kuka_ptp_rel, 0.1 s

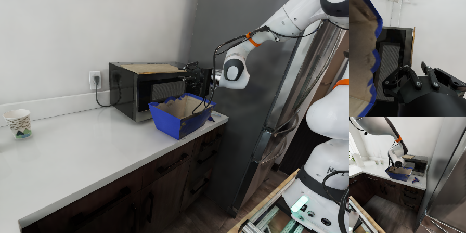R joints -38 13 34 -126 127 128 -67, 704 66 317, 82 56 -8, 4 8 100, 40. Camera -27 661 496, 70 -57 -43, -58 -80 13

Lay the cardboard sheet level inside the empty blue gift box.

PTP_REL {A1 0.12, A2 0.47, A3 0.02, A4 0.17, A5 0.47, A6 -0.51, A7 -0.32}
GRIP(40.0)
